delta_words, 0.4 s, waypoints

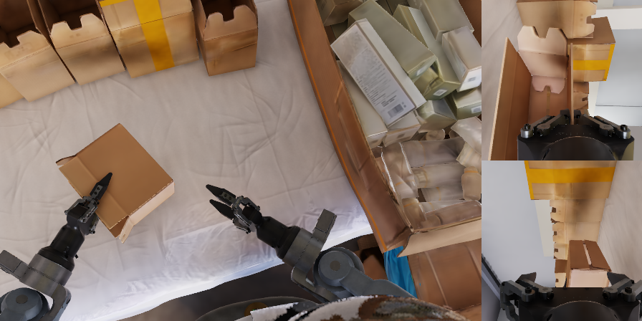R -65 906 254, -85 0 53, 0 100 -1, 103. L -262 904 286, 42 10 90, 5 -100 8, 3. Camera 1071, 0 94 33, 100 0 0

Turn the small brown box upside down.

R right 0 tipaway 0 L right 35 up 26 away 10 tipaway 1 tipright 1 close 3
